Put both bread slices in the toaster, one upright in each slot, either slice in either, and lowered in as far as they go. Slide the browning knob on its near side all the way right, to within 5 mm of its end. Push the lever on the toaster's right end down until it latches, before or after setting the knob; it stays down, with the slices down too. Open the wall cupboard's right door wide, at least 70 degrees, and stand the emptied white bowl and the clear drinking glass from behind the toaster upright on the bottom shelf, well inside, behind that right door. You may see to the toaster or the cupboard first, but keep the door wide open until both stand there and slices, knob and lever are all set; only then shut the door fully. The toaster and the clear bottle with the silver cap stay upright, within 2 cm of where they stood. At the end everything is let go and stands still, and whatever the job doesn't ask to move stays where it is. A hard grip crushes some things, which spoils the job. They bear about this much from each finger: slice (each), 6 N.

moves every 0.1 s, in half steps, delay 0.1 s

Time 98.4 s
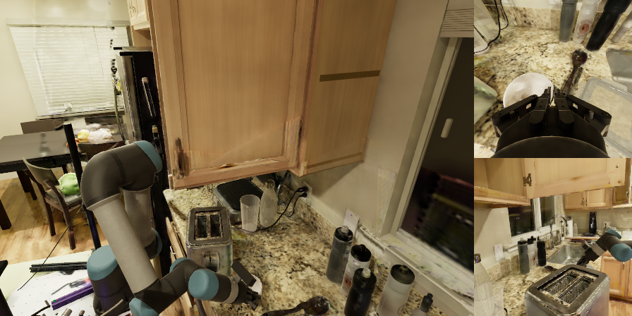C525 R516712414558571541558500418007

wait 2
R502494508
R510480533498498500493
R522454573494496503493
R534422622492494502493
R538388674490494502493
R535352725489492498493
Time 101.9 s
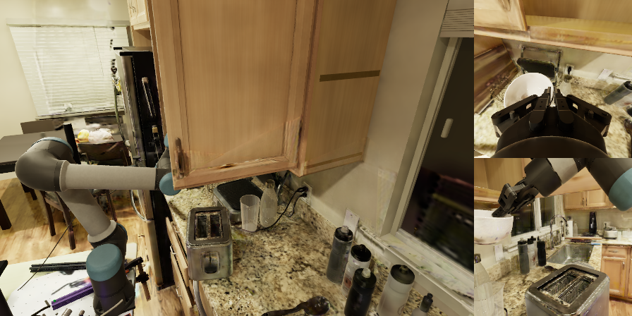C525 R489629520566554552564497423007

R566410495496516511493
R584378492493520516493
R591352486492524520493
R590334483490526522493
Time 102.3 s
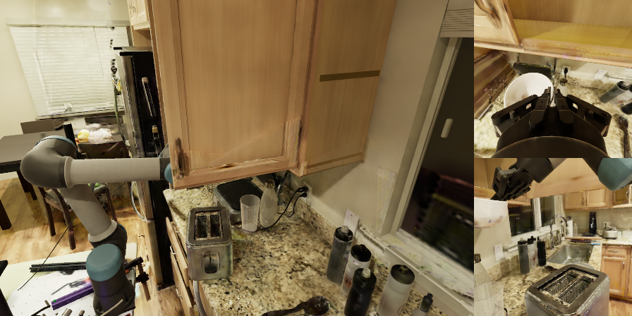C525 R496619519566558548559499420007

R581328478490528522493
R568334475490528522493
R552350472489526518493
R536374475491522516493
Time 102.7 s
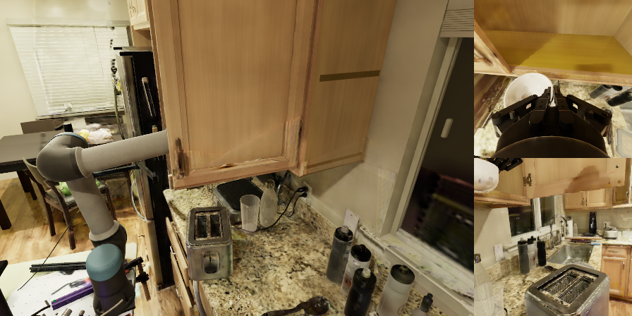C525 R506599517565565538550500413007

R524408479492516512493
R513442485496510509493
R509468492497506505493
R506486497
